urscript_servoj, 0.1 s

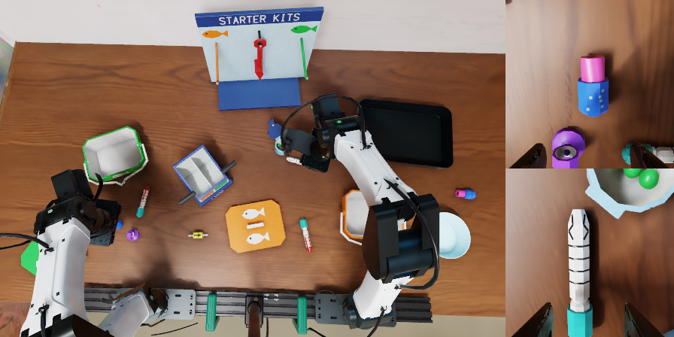R joints 14 119 84 -50 -9 -61, 389 -137 50, 6 17 -98, 96 -28 1, 35. L joints 26 78 45 -53 -8 -58, 192 376 82, 1 17 -98, 100 -10 -1, 45. Camera 145 6 874, 25 1 -97, 3 -100 0
servoj([0.2495, 2.0697, 1.4723, -0.8790, -0.1526, -1.0649]) # right
rq_move(162) # right
servoj([0.4552, 1.3646, 0.7920, -0.9264, -0.1340, -1.0187]) # left
rq_move(137) # left

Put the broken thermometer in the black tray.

servoj([0.2585, 2.0902, 1.4250, -0.8353, -0.1455, -1.0582]) # right
rq_move(163) # right
rq_move(134) # left
